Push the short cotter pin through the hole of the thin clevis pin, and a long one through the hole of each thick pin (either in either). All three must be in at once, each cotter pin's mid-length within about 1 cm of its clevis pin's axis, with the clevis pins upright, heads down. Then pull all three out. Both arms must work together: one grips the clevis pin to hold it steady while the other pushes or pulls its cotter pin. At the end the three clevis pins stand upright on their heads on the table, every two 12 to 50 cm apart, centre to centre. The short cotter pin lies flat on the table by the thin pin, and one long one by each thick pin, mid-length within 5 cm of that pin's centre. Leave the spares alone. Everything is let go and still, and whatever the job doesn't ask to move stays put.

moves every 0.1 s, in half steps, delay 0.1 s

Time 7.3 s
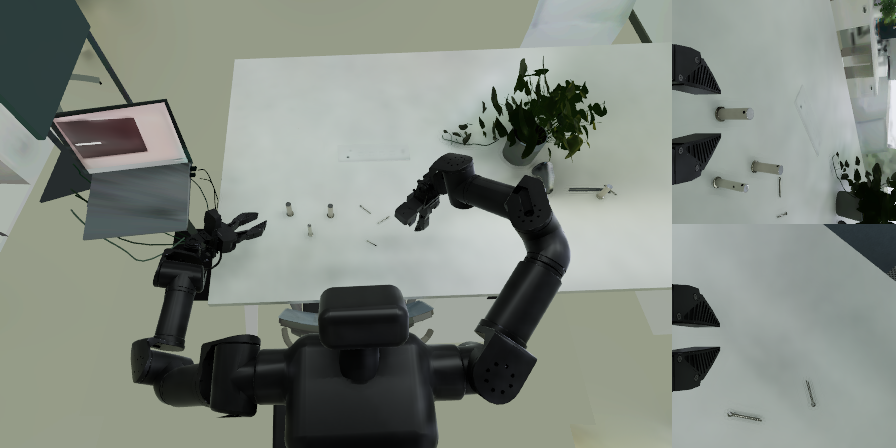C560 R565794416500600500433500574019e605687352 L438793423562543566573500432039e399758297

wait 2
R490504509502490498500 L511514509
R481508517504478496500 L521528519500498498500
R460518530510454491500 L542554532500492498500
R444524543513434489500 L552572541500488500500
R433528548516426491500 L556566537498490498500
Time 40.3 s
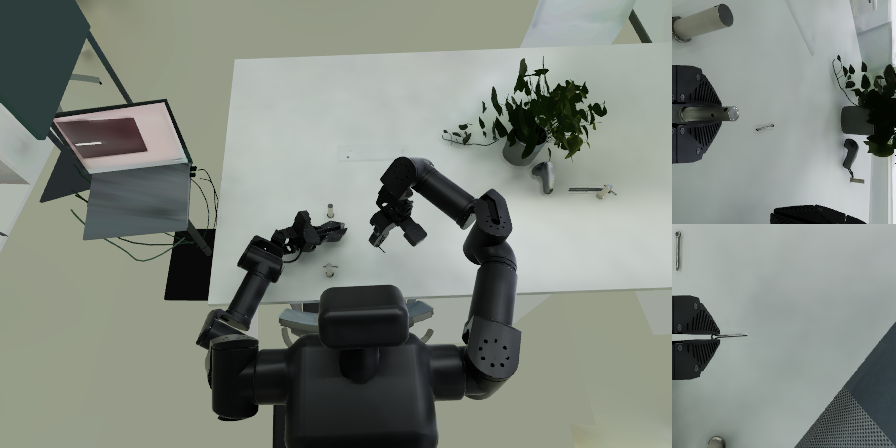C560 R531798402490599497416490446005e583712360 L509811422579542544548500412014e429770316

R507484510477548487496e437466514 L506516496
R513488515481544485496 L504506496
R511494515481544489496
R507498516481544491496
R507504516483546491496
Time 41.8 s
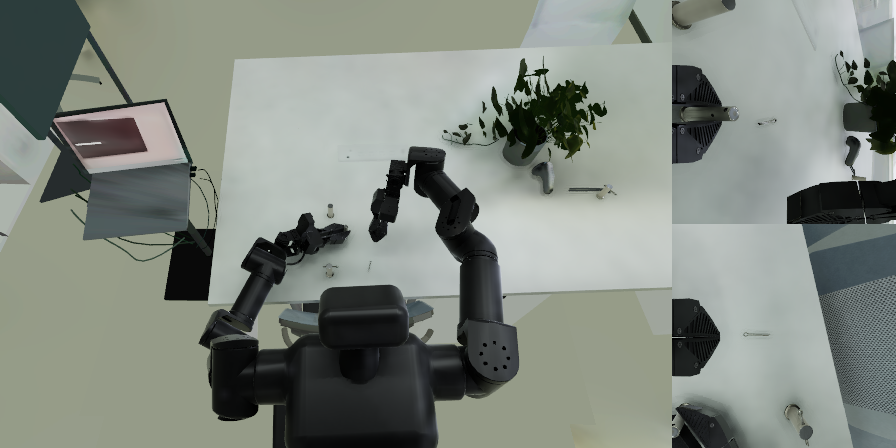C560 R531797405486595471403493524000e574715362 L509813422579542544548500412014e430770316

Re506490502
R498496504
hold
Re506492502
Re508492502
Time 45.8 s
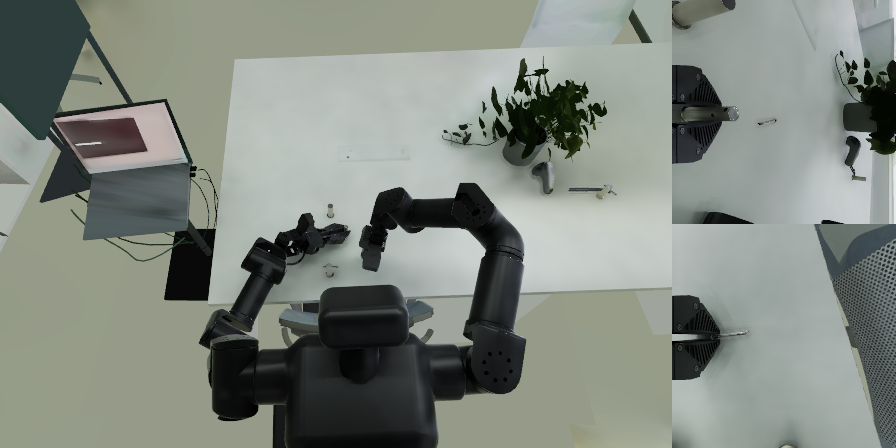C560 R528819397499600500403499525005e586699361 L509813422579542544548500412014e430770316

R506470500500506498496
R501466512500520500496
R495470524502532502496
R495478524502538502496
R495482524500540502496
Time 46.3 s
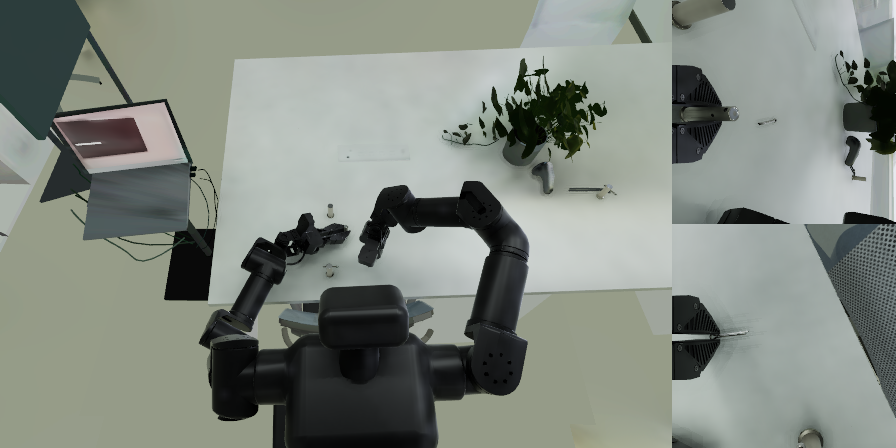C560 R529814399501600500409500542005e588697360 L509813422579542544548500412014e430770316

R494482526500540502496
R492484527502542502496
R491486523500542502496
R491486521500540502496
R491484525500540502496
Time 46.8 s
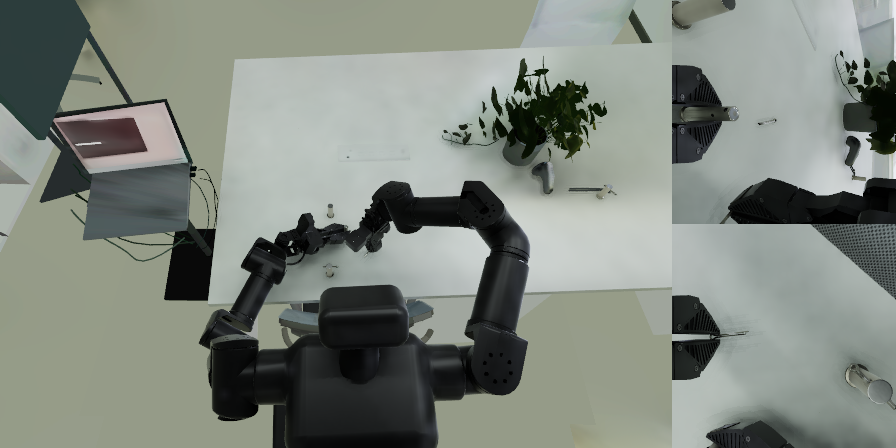C560 R529811405500600500435500576005e587697360 L509813422579542544548500412014e430770316

R489484525500540502496
R490484527502540502496
R489486525502540500496
R491486525500542500496
R489484525500542502496
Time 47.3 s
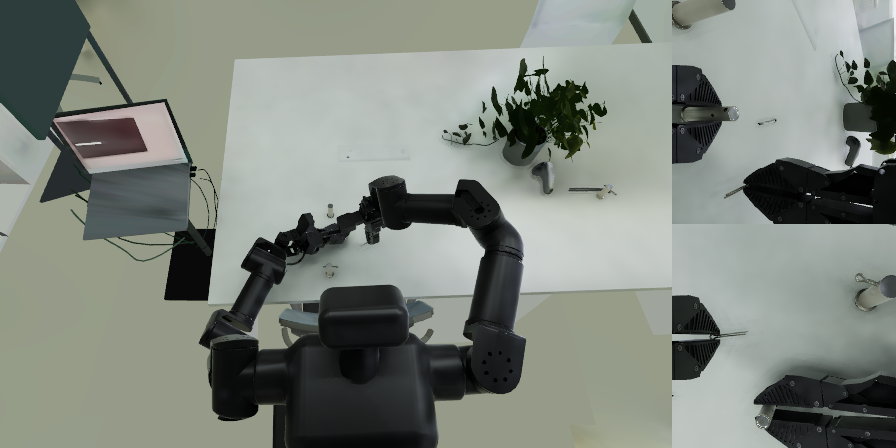C560 R529808411501600500465500594005e584698361 L509813422579542544548500412014e430770316

R490484527502540502496
R490486527502540502496
R489486523500536502496
R491488521500532502496
R489490519500526502496
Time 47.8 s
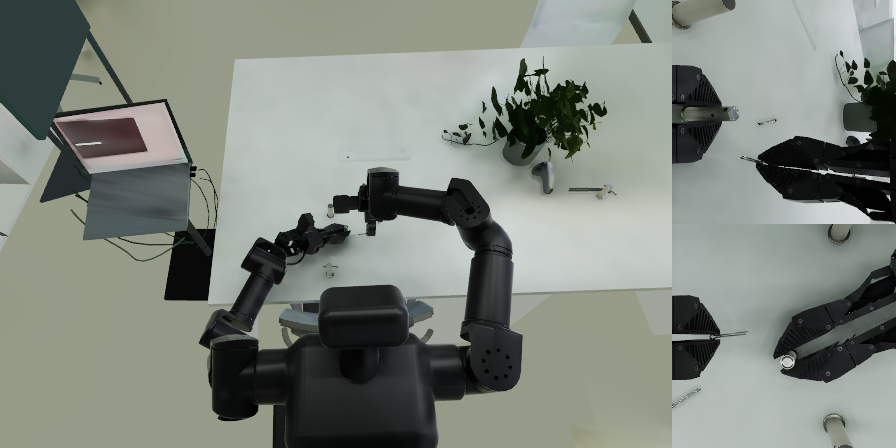C560 R529806416501600500501500600005e578701362 L509813422579542544548500412014e430770316

R489492515500522502496
R483494511502514502496
R476496507500506502496
R478496503
R486496503
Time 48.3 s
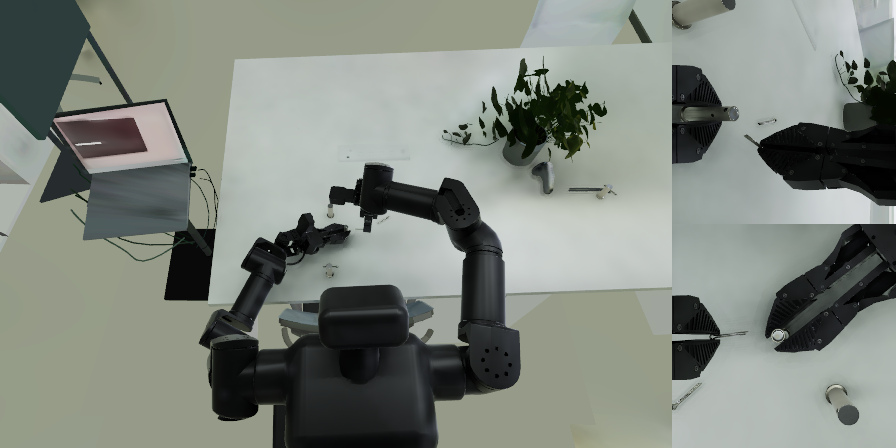C560 R526805419501600500515500599005e573703363 L509813422579542544548500412014e430770316

R490496503e502510500
R492496500e502512500
R492498498
hold
R498498502
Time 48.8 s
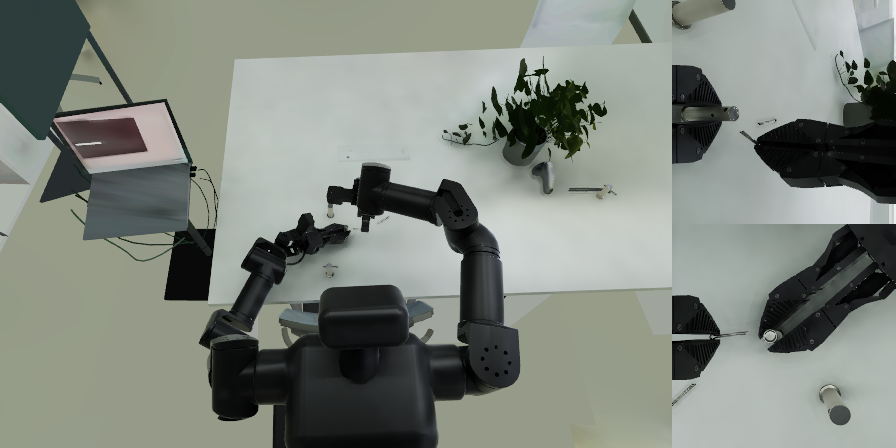C560 R524805419501600500515500599005e571705363 L509813422579542544548500412014e430770316

R498498502
R498496502
R498496502
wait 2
R498498500502504500496
R496498500502510500496
R492500496500510502496
R492500496500510500496
R494500496500512500496
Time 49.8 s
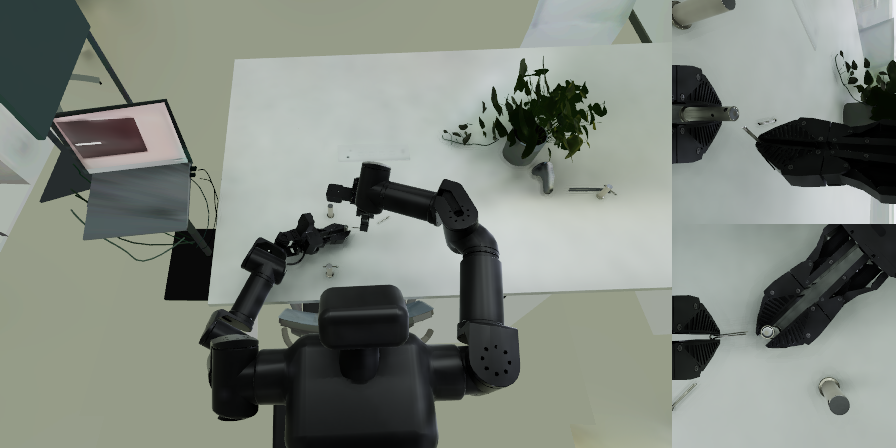C560 R523804419500600501521499598005e571705363 L509813422579542544548500412014e430770316

R492500496500512500496
R494502498498506500496
R492502498
R494502500
R496502500
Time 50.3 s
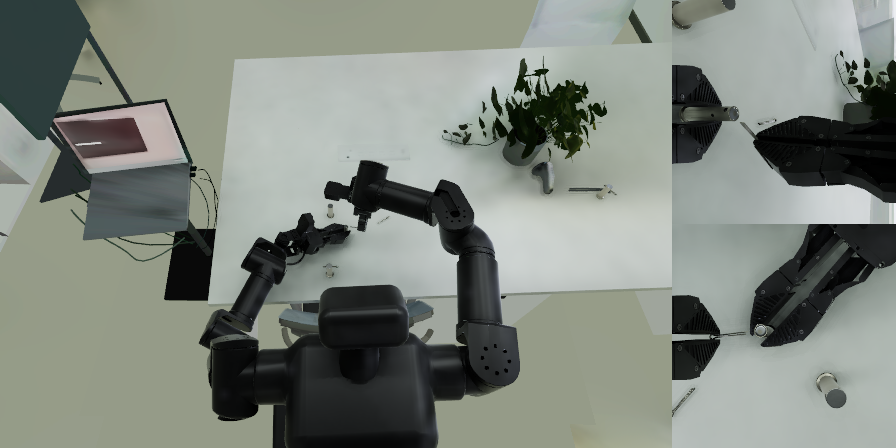C560 R521803419499600500526500597005e569706363 L509813422579542544548500412014e430770316

hold
R502504498
R502504498
R502504498
hold
hold
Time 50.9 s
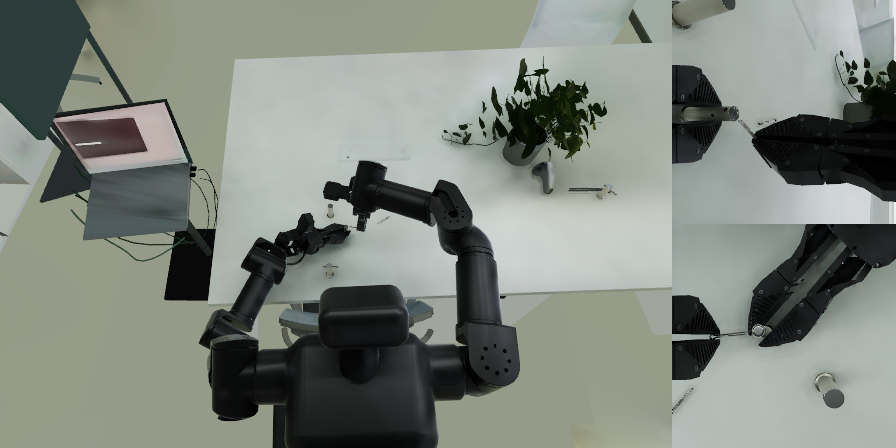C560 R521804419500600500526500597005e568706363 L509813422579542544548500412014e430770316

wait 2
R496502500
R492502500
R494500500
hold
R500500500
R498500500
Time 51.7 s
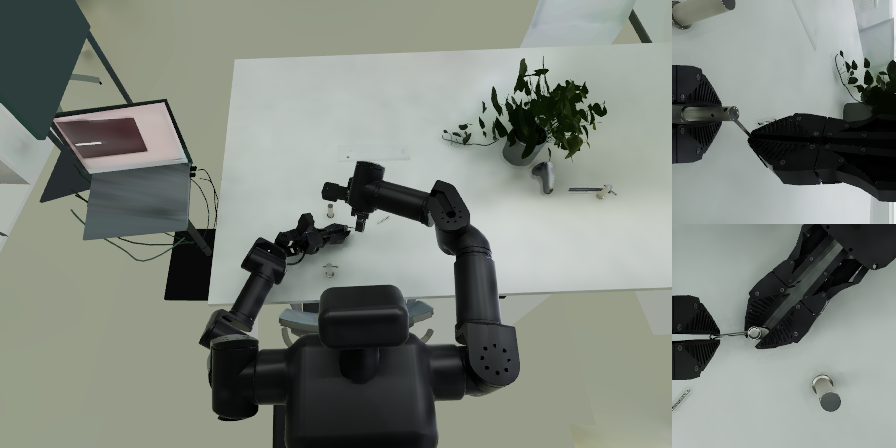C560 R520804419500600500526500597005e567706363 L509813422579542544548500412014e430770316

R498502500
R498502498
R498500500
hold
R498498502
R498498504
R498498504
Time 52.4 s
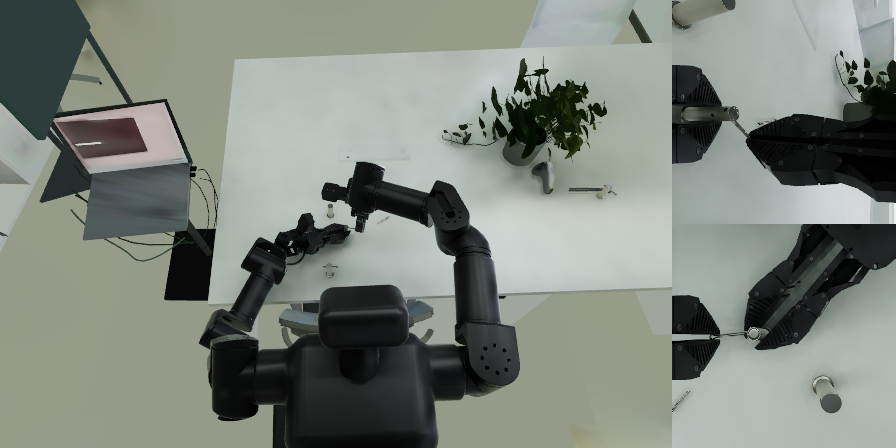C560 R520805419500600500526500596005e566707363 L509813422579542544548500412014e430770316

hold
hold
R496498500e502510500
R496498500e502510500
R494502496
hold
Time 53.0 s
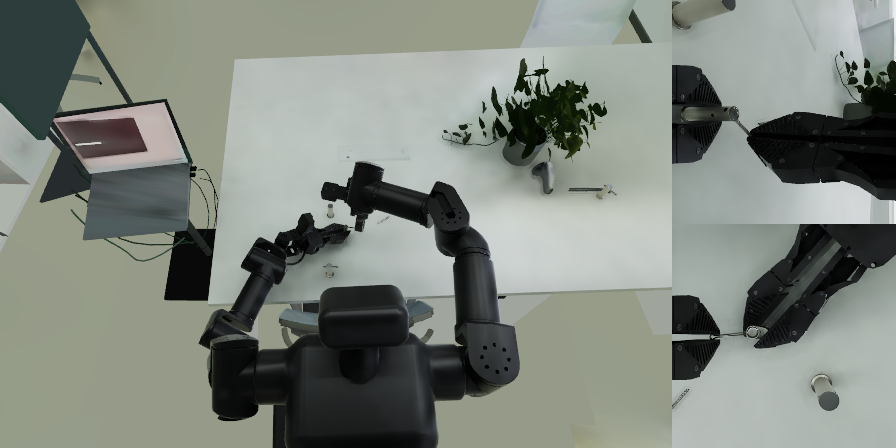C560 R519804419500600500526500597005e566708362 L509813422579542544548500412014e430770316

hold
hold
hold
hold
hold
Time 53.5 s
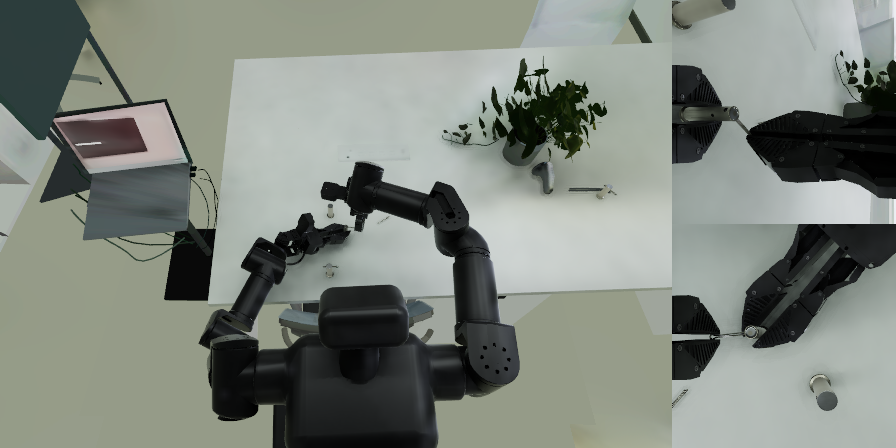C560 R519804419500600500526500597005e566708362 L509813422579542544548500412014e430770316

hold
hold
R494500500
R488500501
R480500503
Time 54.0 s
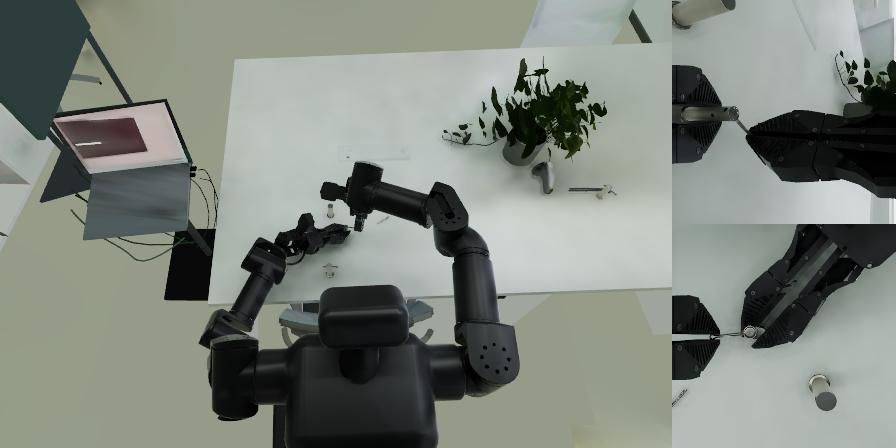C560 R518804419500600500526500597005e565708362 L509813422579542544548500412014e430770316

R476500503
R480500503
R486500503
R494502502
hold
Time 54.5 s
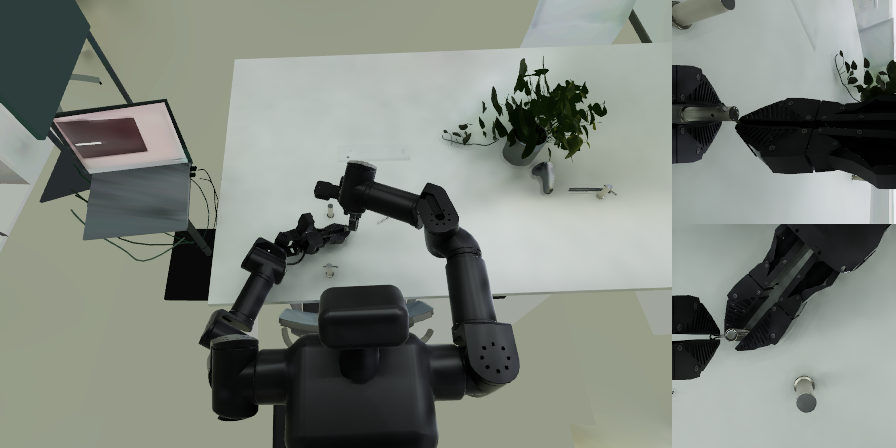C560 R514804420500600500526500597005e561708362 L509813422579542544548500412014e430770316

hold
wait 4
R500500500500500500514 L500500500500500500519
R500500500500500500514 L500500500500500500519
R500500500500500500511 L500500500500500500516
R500500500500500500505 L500500500500500500507
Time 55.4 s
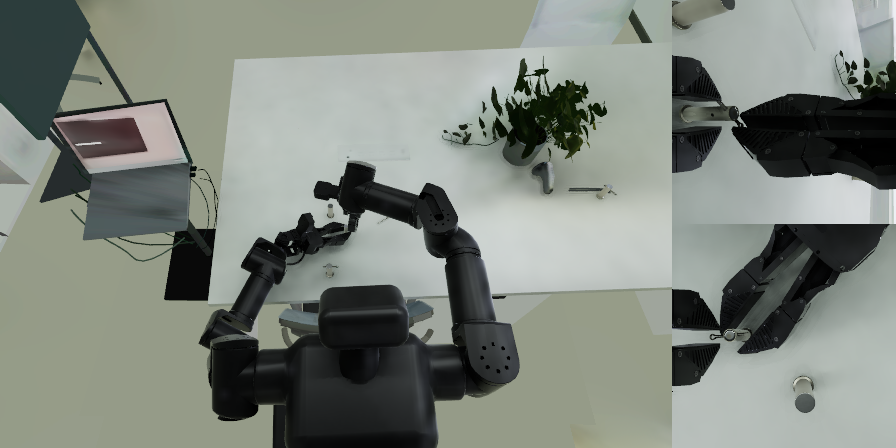C560 R514804420500600500526500597016e560708362 L509813422579542544548500412029e430770316

hold
hold
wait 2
R506484500 L483498491
R510470501502496500500 L467496484
R546484525504470500500 L434488496500494500500
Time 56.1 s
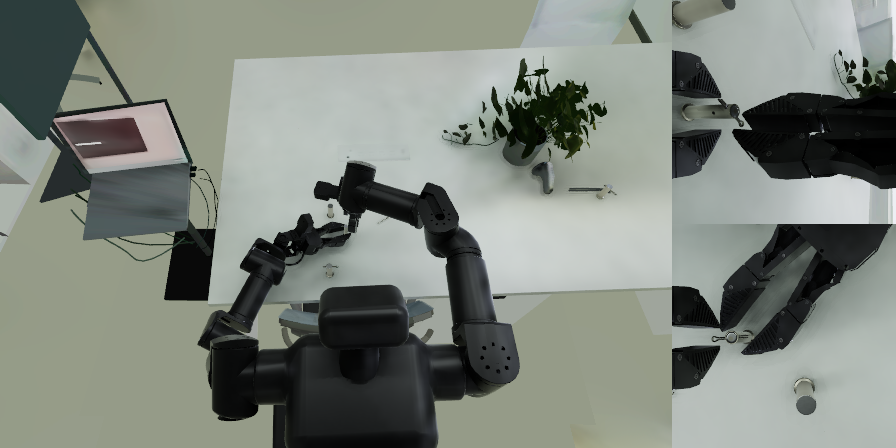C560 R515802420500600500525500597017e564708362 L507813420579542544548500412031e428770315

R579508546504448500500 L414476511500490500500
R615528557506440496500 L412482541500486500505
R616534559506434498500 L420492565500484500505
R603534552504442498500 L435500562500486500506
R595532547502452498500 L451502553500488500500
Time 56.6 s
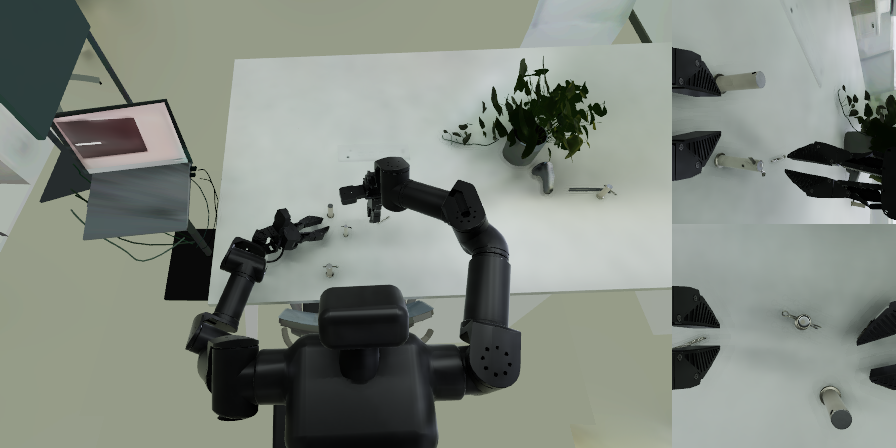C560 R536807434498600504468495595017e578707362 L487810430574543552558500418036e423768315

R572528534502460500500 L484504533500494500500
R562526530502470500500 L507500522
R537522518500484500500 L511498509
R517522509500496500500 L504498504
R502512500
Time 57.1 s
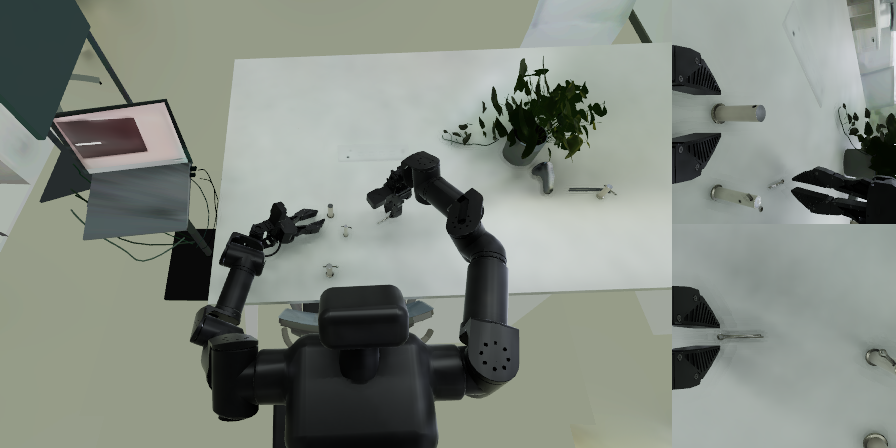C560 R548813440497600505446494584017e579714361 L485811435573543554560499420038e425767319

R500504500
hold
hold
hold
hold
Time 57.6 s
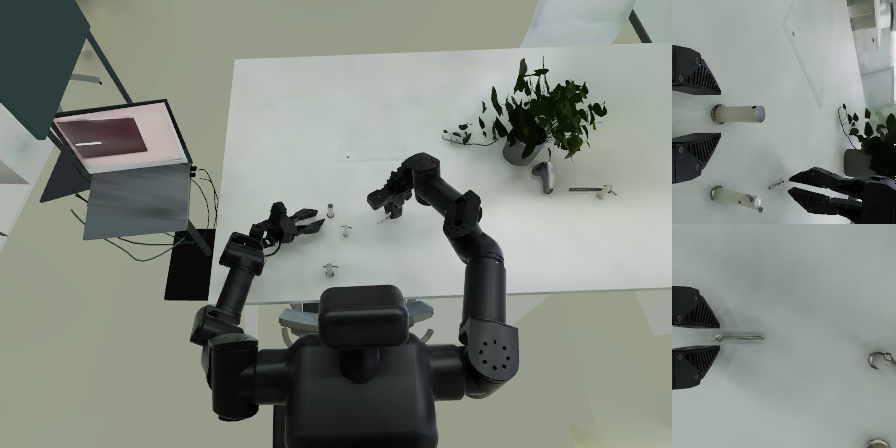C560 R548814440497600505446495584017e578715361 L485811435573543554560500420038e425767319

Re484476505
hold
R520494507504498492500
R504494508
R488492507
R492492506
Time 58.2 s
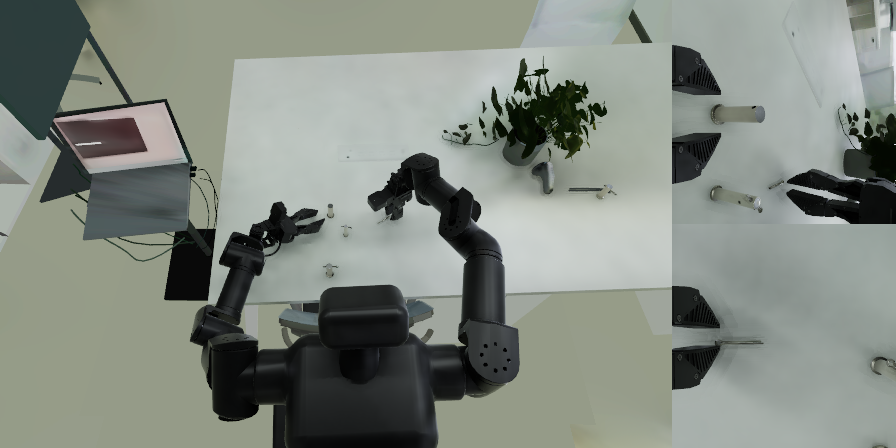C560 R548814439497600504447495584017e577713361 L485811435573543554560500420038e425767319

R498496504
hold
hold
hold
hold
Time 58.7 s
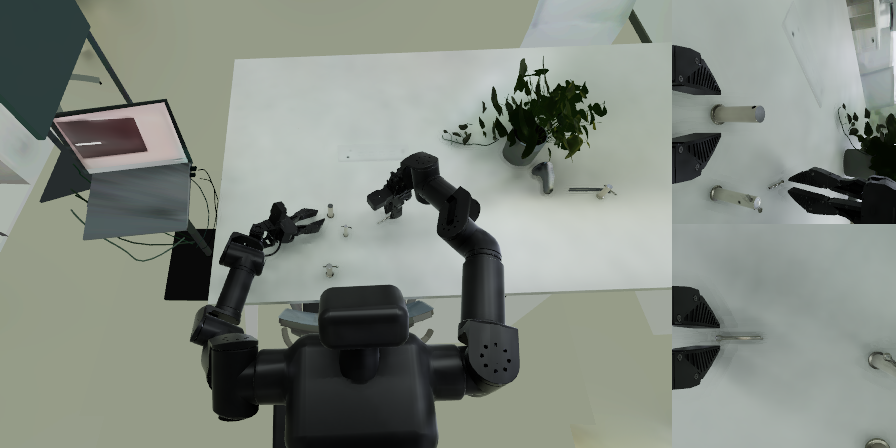C560 R548814440497600505447494584017e575713362 L485811435573543554560500420038e426766320

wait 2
R498512502500496496500 L515502509500498500500
R496522504502492492500 L527506518
R498528498500494494500 L542508528
R502522496 L544508536500498500500
R504514500 L534504526
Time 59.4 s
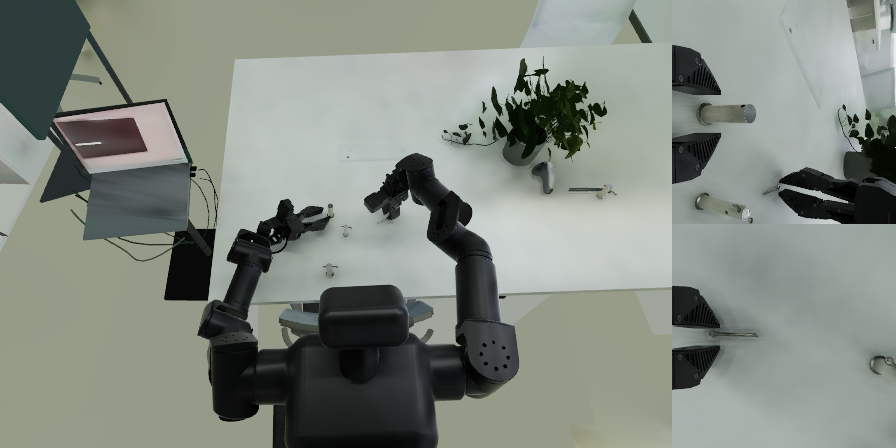C560 R548817441500600506443496582017e571717361 L493812440572542555561500421038e430766323

R500510498 L521504515
R500508496 L506504508
R502506498
R502506498
R502508498
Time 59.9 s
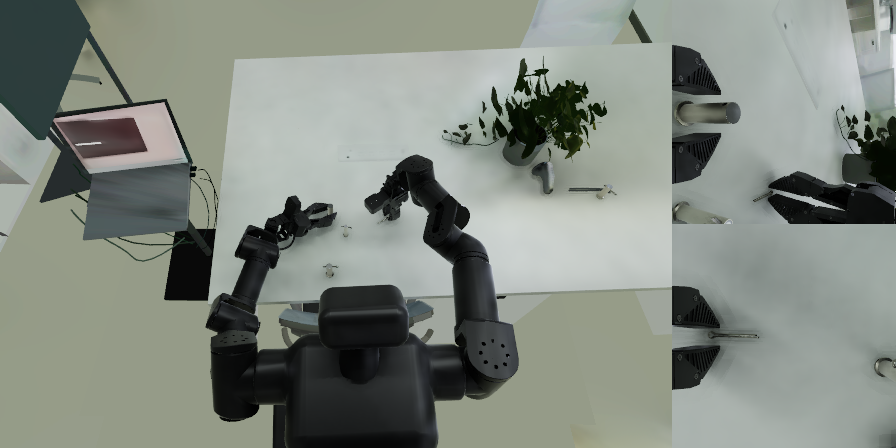C560 R548818441500600506443496582017e570719361 L496813442572542555561500421038e434765327

R500506498 Le490494505
R500504498 Le490494505
R500504496 L496504500
R500504496
R500504496
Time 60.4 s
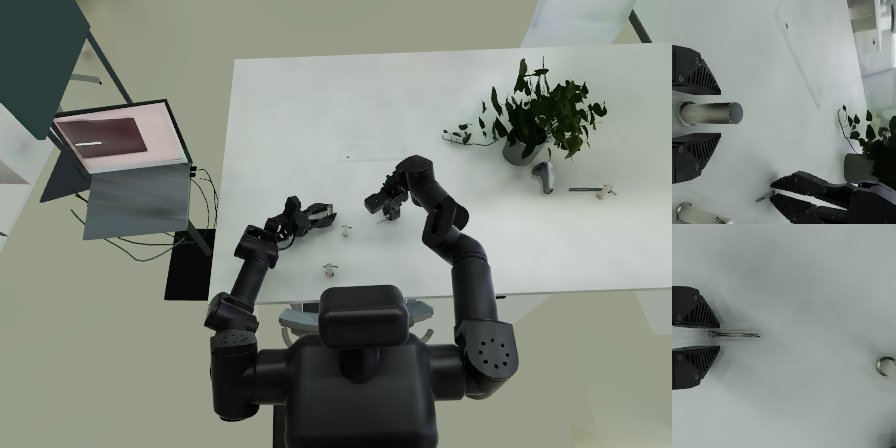C560 R548818441500600506443496582017e569720361 L496813442571543555561500421038e433764327

R500504496
R500504496
R500504496
R500504496
R500504498
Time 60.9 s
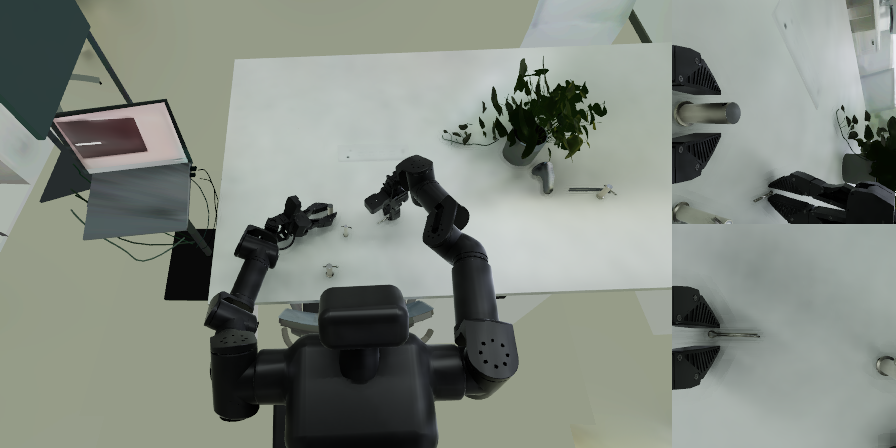C560 R548818441500600506443495582017e570720361 L496813442572542555561500421038e433764327

R500504498
R500504496e508500500
R500504496e510498499
R500504496
R500504498
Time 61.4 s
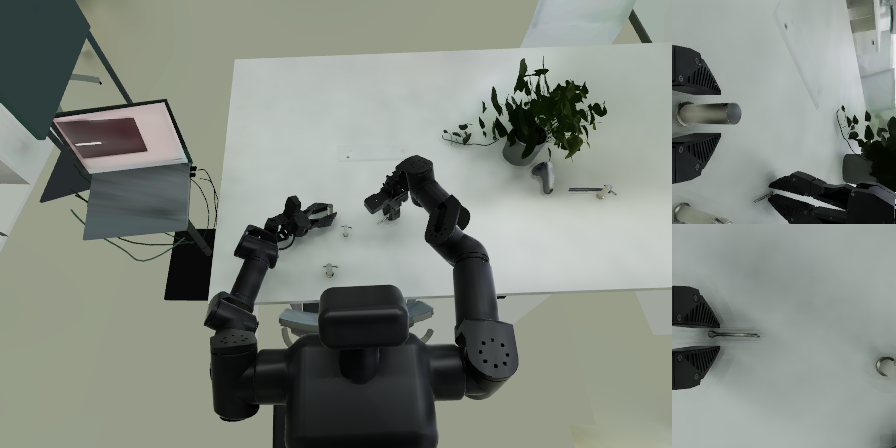C560 R548818441500600506444495582018e570720361 L496813442572543555561500421038e433764327

R500504498
R502504498e506496502
R502504498
R500504498
R502502498
Re510492501
R500502498500500498482 L500500500500500500462
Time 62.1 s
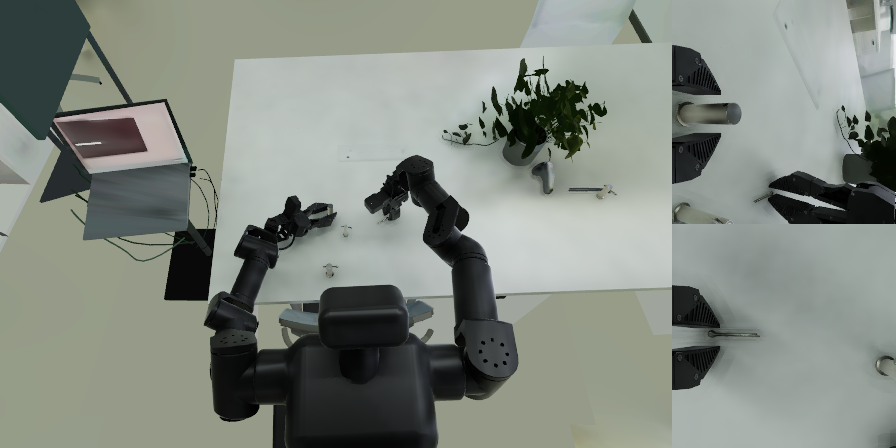C560 R548818441500600506443495582018e569721360 L496813442572543555561500421038e433764327

R500502498500500498482 L500500500500500500462
R500498498502498500488 L500500500500500500473
R500500500500500500495 L500500500500500500481
R500500500500500500495 L500500500500500500481
R498500504502500500495 L500500500500500500481
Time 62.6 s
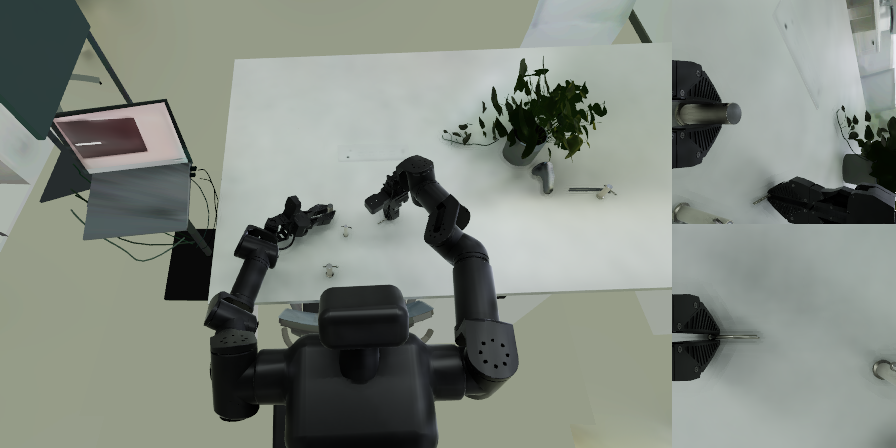C560 R548819440500600505443496582006e570720361 L496813442572543555561500421019e433764327

hold
hold
hold
R502490502 L506480496500502500490
R502480500 L512460491500504500490
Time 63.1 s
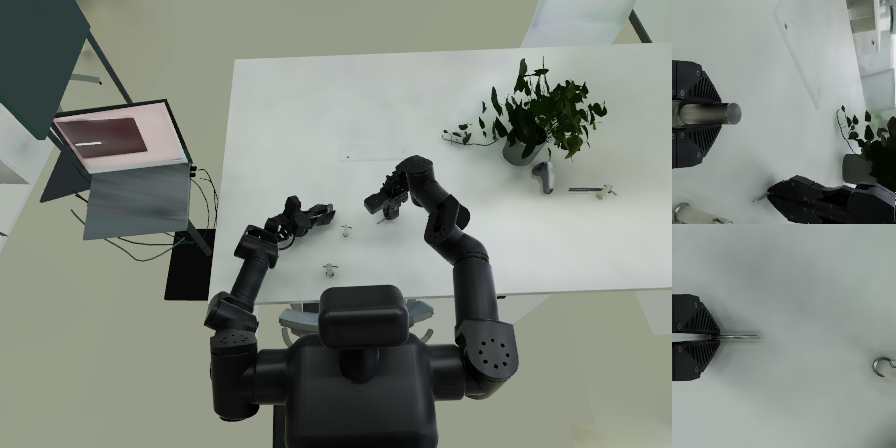C560 R547819440500600505443496582006e573717361 L496812442572543555561500421019e432764327

R502454494502508500495e555432509 L535420474502514500490
R506432492502516500495 L552394459502520498490
R503408476502528502495 L583408437504532498490
R502402462504540502495 L603440416502540500490
R503422446502546502495 L613474405500544500490
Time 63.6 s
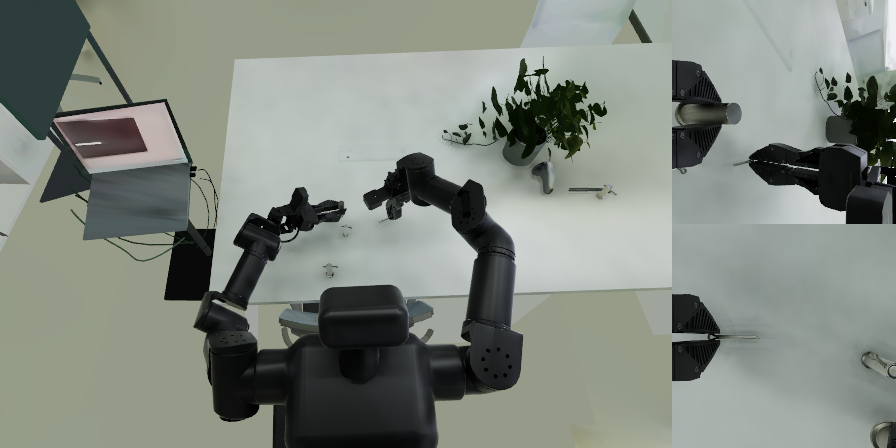C560 R549808433502600504459498591006e583703361 L508795431581543541545500411019e428763326

R502446438502550500495 L617486405502546500490
R504470434502552500495 L617506405500546500490
R502480436502554502495 L615514407500546500490
R504484436500554502495 L588550429500534500490
R502486436500554502495 L565578448500524500490
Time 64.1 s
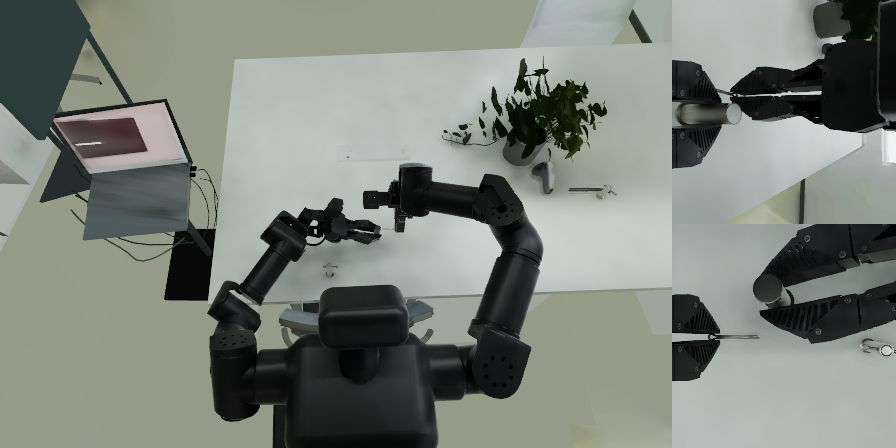C560 R553800413505600502513498599006e594693357 L539797406591542504504501400020e438762331

R502490436500554502495 L540586464498516500490
R502490436500554502495 L533568474498512500490
R500490436500556504495 L517546487498506500490e531486518
R502492436500556504495 L510530493e519486517
R508494435500560504495e547494475 L502516500
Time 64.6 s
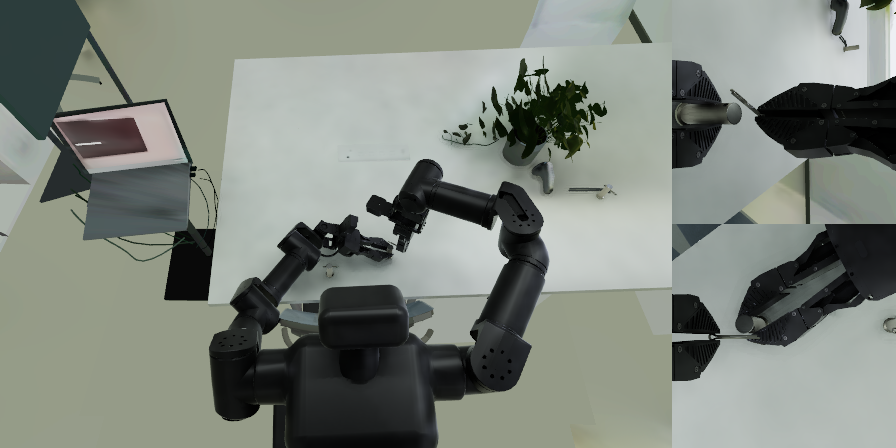C560 R554800395504600499557498582006e602699355 L545813400590542495495499400020e449761334

R514494431500564502495e558480467 L504504500
R525508442500556498495e554490467 L502502498
R523524455500542498495 L502502496
R507520484500522500495 L502502496
R494510508500508502495
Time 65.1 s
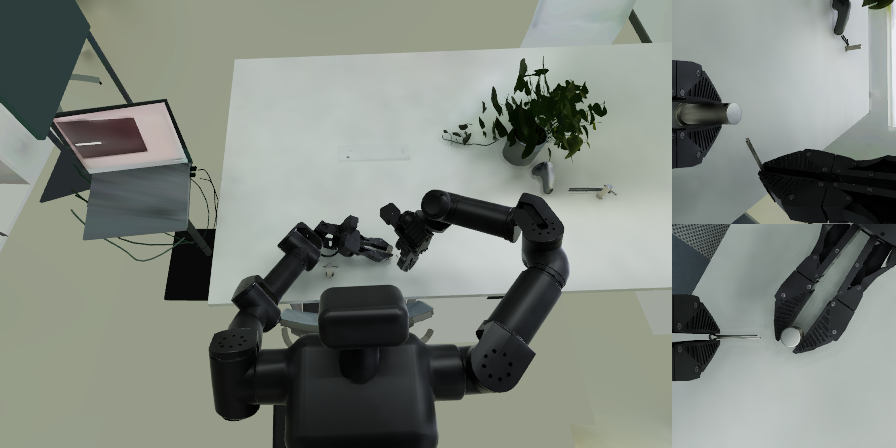C560 R556804381503600496585500553006e611700350 L546813400590542495495500400020e449760335

R491500519 Le495490510
R493496516 Le495490510
R495494514 L498504500
R497492514
R497492512
